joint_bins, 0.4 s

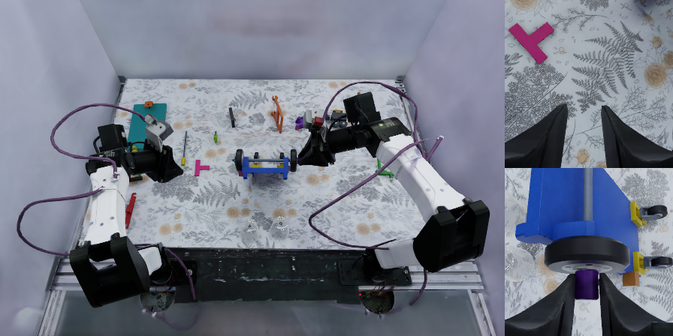R joints 18 78 69 -47 -56 -49, 254 -92 221, 5 88 -47, 100 -6 -1, 17. L joints 15 66 54 -49 49 37, 257 257 169, 51 -64 -57, -65 -72 23, 25. Camera -194 36 937, 50 1 -86, 0 -100 -1

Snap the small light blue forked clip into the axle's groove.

128 129 129 128 127 127 0 127 112 137 122 80 101 69
